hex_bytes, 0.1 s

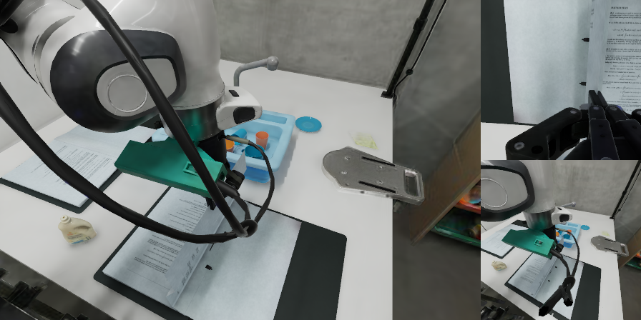R -52 368 279, 5 100 -3, -92 6 39, 1. Camera 559, 0 69 73, 100 0 0

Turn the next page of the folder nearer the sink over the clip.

80A78C84B800800800FFF
